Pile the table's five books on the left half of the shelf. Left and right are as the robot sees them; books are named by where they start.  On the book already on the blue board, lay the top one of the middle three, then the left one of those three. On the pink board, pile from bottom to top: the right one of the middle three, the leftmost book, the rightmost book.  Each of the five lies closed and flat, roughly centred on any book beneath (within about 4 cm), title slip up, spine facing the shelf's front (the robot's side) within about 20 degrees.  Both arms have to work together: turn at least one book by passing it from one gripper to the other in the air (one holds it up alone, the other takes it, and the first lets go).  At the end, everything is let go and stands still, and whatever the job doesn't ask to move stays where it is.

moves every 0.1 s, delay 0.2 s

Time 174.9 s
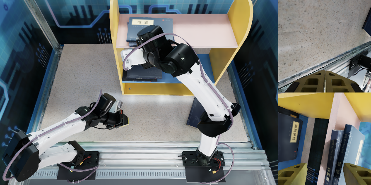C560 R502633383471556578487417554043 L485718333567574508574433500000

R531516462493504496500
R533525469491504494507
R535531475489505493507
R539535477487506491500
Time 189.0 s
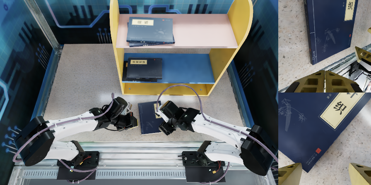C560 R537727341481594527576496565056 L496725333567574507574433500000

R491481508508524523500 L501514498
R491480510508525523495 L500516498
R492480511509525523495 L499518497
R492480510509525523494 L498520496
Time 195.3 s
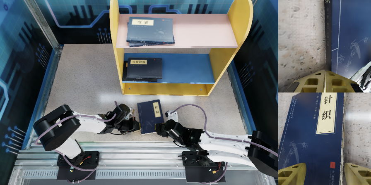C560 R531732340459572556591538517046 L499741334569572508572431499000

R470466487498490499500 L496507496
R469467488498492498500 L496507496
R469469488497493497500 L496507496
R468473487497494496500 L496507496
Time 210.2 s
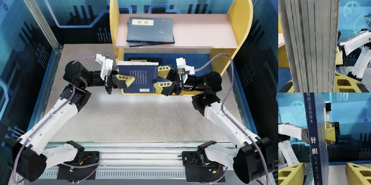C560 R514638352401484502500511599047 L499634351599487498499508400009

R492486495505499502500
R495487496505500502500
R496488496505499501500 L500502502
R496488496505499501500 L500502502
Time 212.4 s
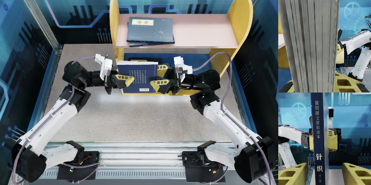C560 R511634351402482501500506600041 L499633351599487498499508400009

hold
R500501500499500500460
R499501500499500500460
R500501500499500500483
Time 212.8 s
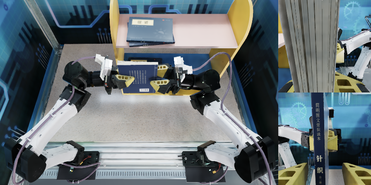C560 R511634351402482501500506600029 L499634351599487498500508400009

R500501501499500500492 L501500497
R500501501499500500492 L501500497
R500501501499500500492 L501500498
L501500498
L501500498
hold
L500500499501501500521
L499500499501501500521
L495501499500501500531
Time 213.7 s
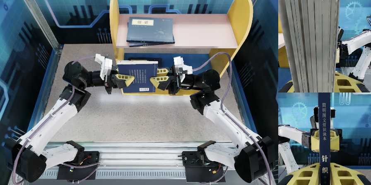C560 R511634351402482500499506600009 L499634352599487500501507400011

R502499499 L491501500500500500515
R506499498 L478502502501499500510
R509500498 L467503501
R515502497 L461503499
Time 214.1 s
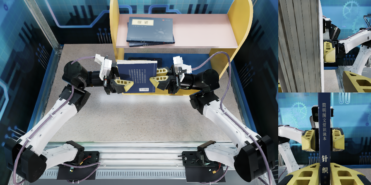C560 R510635352402483500499508600009 L497634351599488497498507400043

R522501496503500500492 L461503496
R519493494506506498492 L468512501499496499500
R513484491510511497492 L474522508497490499500
R508481489510511496492 L482522508497489499500
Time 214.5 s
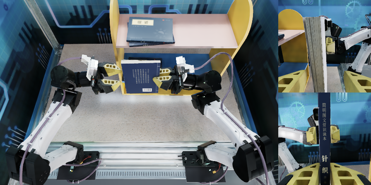C560 R514638354401484503501511599010 L485637354599488501502507400045

R507479497510516496492 L483524514496485499500
R505481505508520495492 L481527521495481499500
R503487507506519495492 L483526523495481498500
R504486506507520494492 L481531527493479498500
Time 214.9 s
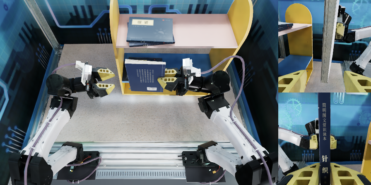C560 R518632351402486511510502599010 L479644355599489510510503401045

R506485505508521493492 L480534530493477498500
R506485504508519494492 L480530528493479499500
R507482502509520494492 L479531529494478499505
R508481502510521493492 L477532530494477499505
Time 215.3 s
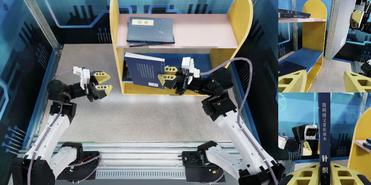C560 R518629352404491526527497596010 L473654360596489526526497404045

R508481501510519494492 L479531527494478499500
R511479501511520494492 L477532527494477499500
R512478501512522493492 L476531528495476499500
R512477499511519494492 L477529525495478500500
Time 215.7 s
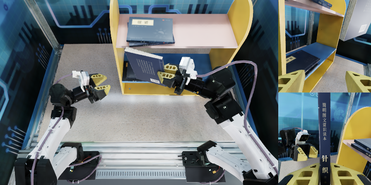C560 R519627353409496541541491591010 L468663366590491543542490410050

R514475499512519493492 L475530526496478501500
R516474500513519491492 L473531528496477502500
R514475498513516492492 L476530525496479502500
R513476499513515489492 L475531526496478504500
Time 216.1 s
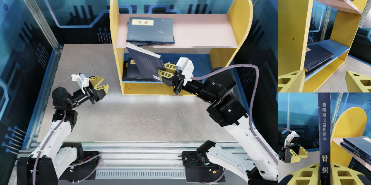C560 R520624353416501555554482582010 L462673371581494558557484419050

R512480501513514486492 L473531527497477507500
R511482501511511487492 L476528524497480507500
R511481500512510485492 L474533524495479508505
R510484500511510483492 L473537524494478509505
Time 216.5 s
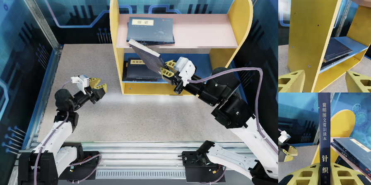C560 R522619352424504564560469574010 L456682377570500571570482431050

R508484498511508485492 L476534521494481508500
R509483498511508484492 L475537521493480509500
R511485500511509482492 L473537522494479510500
R510482498511508485492 L477532518495482509500
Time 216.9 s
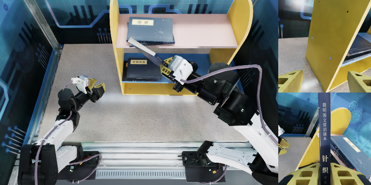C560 R522617353430512570559455567010 L450691382557509582582482445054

R511482498511508484492 L477534518495481510500
R512484499511509482492 L476530520497480511500
R511483500510508485492 L478524518498483510500
R512484500511509484492 L476523519499481510500
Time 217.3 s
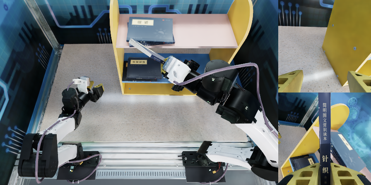C560 R522615353437519575554441560010 L443702387542522588590484460054

R513485500511509482492 L474520522500480510500
R511484499510508485492 L478516520501483509500
R512484500510508484492 L476516522501482510505
R514485500510509483492 L475511526503481511505
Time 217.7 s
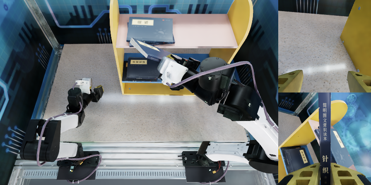C560 R522612353445523580546429553010 L438715390526534590596489476054

R513485500509508485492 L479505526504483510500
R513485501510509483492 L484494521507488507500
R514485501510510480492 L489483516509492505500
R514484501511511477492 L493481514509495503500
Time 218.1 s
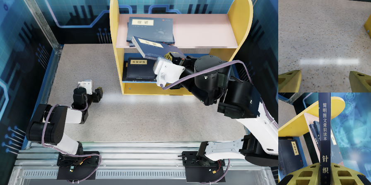C560 R522609352453525585537419545010 L432725393510543590599496491059

R515485501511512475492 L495483512508496503500
R516488504511513475492 L497484512508497503500
R517489506511512475492 L497484512508498502500
R513493517509511479492 L499487510506499502500
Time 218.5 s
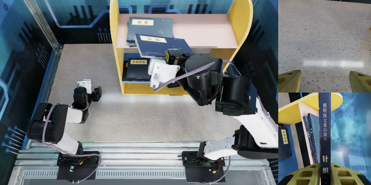C560 R522605352465526590523409535010 L430724394506541591600498495059

R508495526507508483492 L499492506504499501500
R501497535504506488492 L499496502
R496497541503503494492
R489493534503499499492
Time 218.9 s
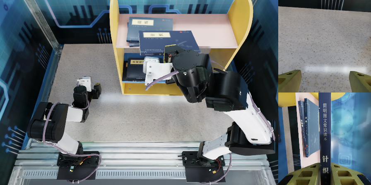C560 R523606358479526594507404528010 L430720397504536593600500496059

R484493533503496502492 L501502499
R481493534503495504492 L501502499
R482493531503495504492 L501502499
R480495532504495505492 L500502499
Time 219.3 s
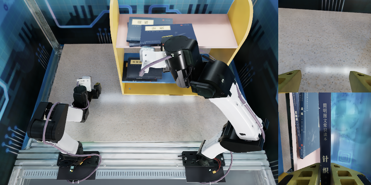C560 R522609370486529595501404529010 L429720397503535594600500496059

R478496532505495505492 L500502499
R483493525506495506492 L500502499
R481498528506496504492 L500502499
R480501528506496504492 L500502499
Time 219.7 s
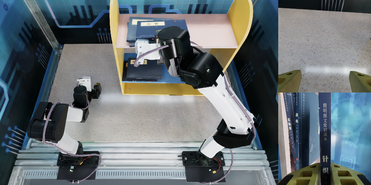C560 R518612380485530594502405530010 L430720397504535594600500496059

R482499526506496504492 L500502499
R484499524505496504492 L500502499
R486496520505496504492 L500502499
R487494517505497505492 L500502499
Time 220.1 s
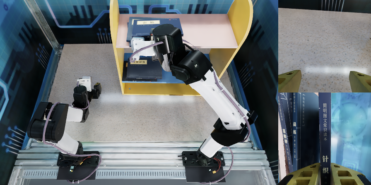C560 R514617388484530594501405531010 L430720397504535594600500496059

R488495515504497504492 L500502499
R489496513503497504492 L500502499
R491496512503497503492 L500502499
R493498511502498503492 L500502499
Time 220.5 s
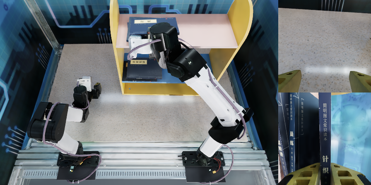C560 R512619392483529594502405530010 L430720397504535594600500496059

R493499511501498502492 L500502499
R493501511501498502492 L500502499
R493502510500498502492 L500502499
R494502508
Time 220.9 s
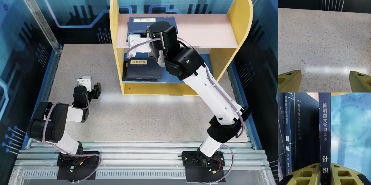C560 R511620394483529594503405530010 L430720397504535594600500496059

R494501507 L500502499
R495501506
R495501505
R495501505
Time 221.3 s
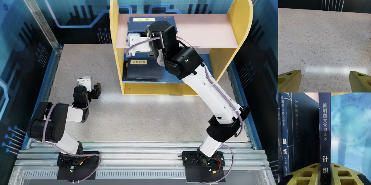C560 R511620395483529594505405530009 L430720397504535594600500496059

R495501505
R496500504
R496500502
R498500500
hold
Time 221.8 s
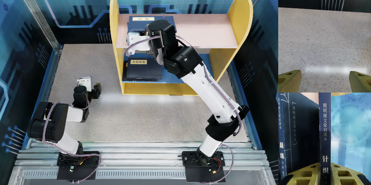C560 R511620397482528594505405530009 L430720397504535593600500496059

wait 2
R499500500498494499517
R498500501496489499517
R498499502493486498526
R500497501491485498513
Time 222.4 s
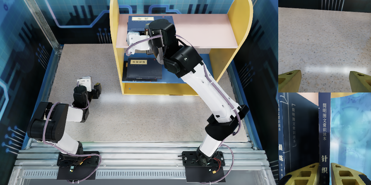C560 R510620397479529593504405531018 L430720397504535593600500496059

R499503498488484497507
R498513494486483495500
R498518491487487494500
R498519489490492495500
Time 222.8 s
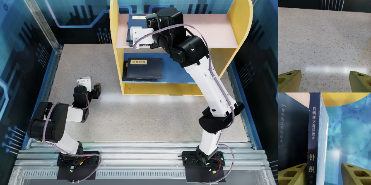C560 R510617400466534588501407537038 L430720397504535593600500496059

R500516480491496496500
R501512472492498496500
R503508466492500497500
R505509458490500496500
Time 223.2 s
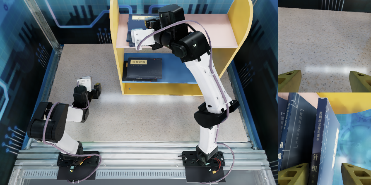C560 R508621400460542581494410544038 L430720397504535593600500496059

R506510461489501496500
R509508470491502497500
R512508479493504498500
R510517485492504497500
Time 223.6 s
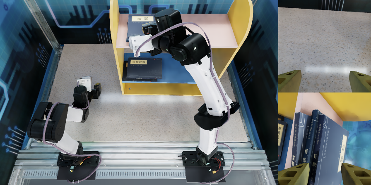C560 R506623392459549577490414549038 L430720397504535593600500496059

R509517481493504498500
R510510475496503499500
R514501464499504501506
R517491457503505503506
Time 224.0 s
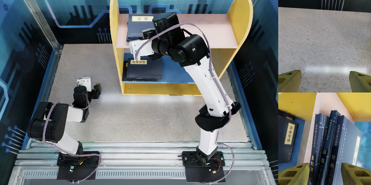C560 R507630389461557572487419557038 L430720397504536593600500496059

R519483455505505505500
R530484462507508506505
R538490471507511505505
R536495481506511504500
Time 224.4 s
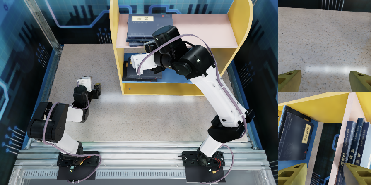C560 R509633376461560570484421559045 L430720397504536593600500496059

R538496490506512504500
R541499496506512504500
R548505499506513503500
R553503501507514503506
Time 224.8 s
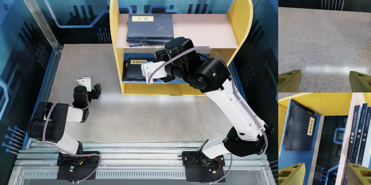C560 R518635369464558573488420558048 L430720397504536593600500496059

R552501501508513503506
R550501501508511502500
R535499501507508501500
R533501500507506501500
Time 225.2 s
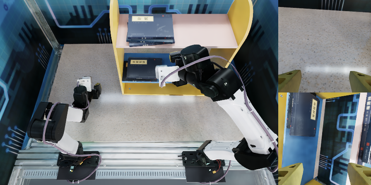C560 R534639370473557578495418558054 L430720397504536593600500496059

R533503500507506501500
R540507499506507500500
R532500497507505501500
R525498497507503501506
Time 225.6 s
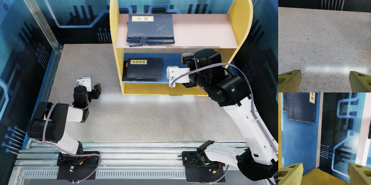C560 R546643371481555581500417556054 L430720397504536593600500496059

R521499498506502501506
R520501498505503500500
R517501497505502500500
R513499496505501500500
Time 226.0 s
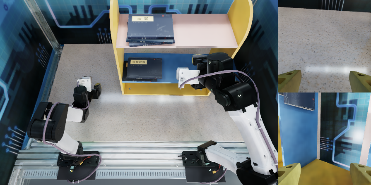C560 R555645371486553584503416554059 L430720397504536593600500496059

R512498496505501501500
R510497497505501501500
R510498497505501501500
R509499497505501500500
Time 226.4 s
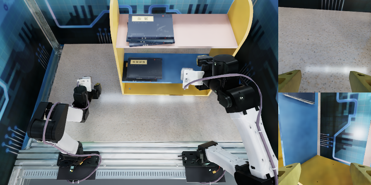C560 R560646371488552585503415553059 L430720397504536593600500496059

R510498496505502500500
R507497496504501500500
R505496496504501500500
R503496496504501501500
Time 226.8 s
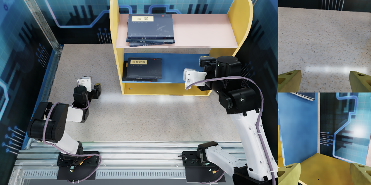C560 R562647371489551585504415552059 L430720397504536593600500496059

R502496496504501501500
R502496496503501501500
R502496496503501501500
R502496497503501501500
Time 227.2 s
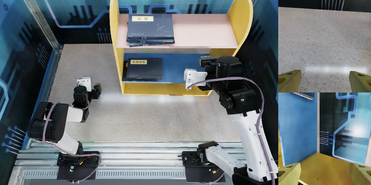C560 R563647371489551586504414551059 L430720397504536593600500496059

R502498498
hold
hold
hold
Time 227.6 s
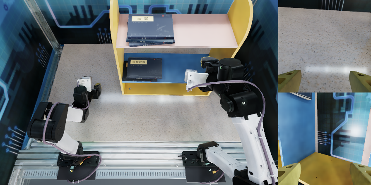C560 R563646370489548587504413549059 L430720397504536593600500496059

hold
hold
hold
hold
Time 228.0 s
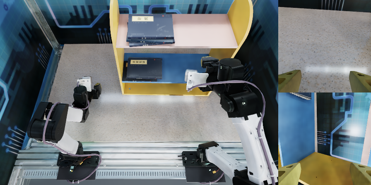C560 R563646370489548587504413548059 L430720397504536593600500496059

hold
hold
hold
hold
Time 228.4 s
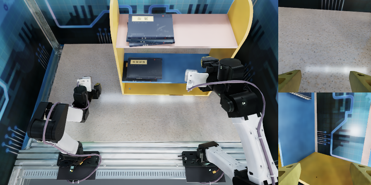C560 R563646370489548587505413548059 L430720397504536593600500496059

hold
hold
hold
hold
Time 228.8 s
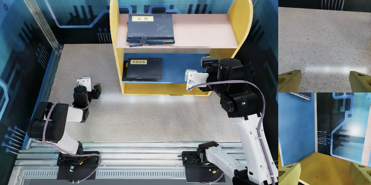C560 R563646370489548587505413549059 L430720397504536593600500496059

done
